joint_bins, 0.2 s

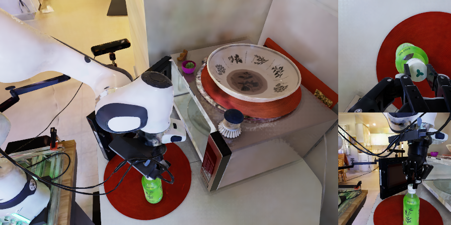R joints -23 -3 17 -140 -8 130 -38, 435 -74 218, -13 -11 -98, -59 81 -1, 30. Camera 414 -394 851, 17 64 -74, 97 -26 0

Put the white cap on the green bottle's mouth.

128 123 128 125 128 128 127 0
